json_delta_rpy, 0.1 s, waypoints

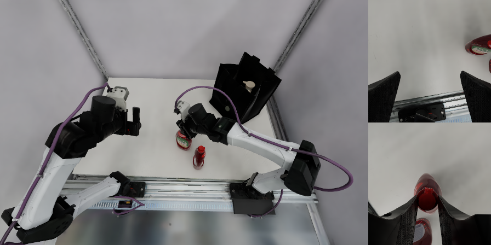R 241 20 192, 45 62 -64, 80 -59 0, 30. L 199 235 323, 76 -13 -63, -18 -98 -1, 86. Camera -119 11 855, 51 1 -86, 2 -100 0

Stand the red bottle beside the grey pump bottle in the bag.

{"right": {"position": {"x": 4.8, "y": 5.8, "z": 28.9}, "rotation": {"roll": 3.7, "pitch": -2.9, "yaw": -0.2}, "grip": 0.00}, "left": {"position": {"x": -0.5, "y": 0.2, "z": 0.7}, "rotation": {"roll": -0.2, "pitch": -0.1, "yaw": 0.3}}}
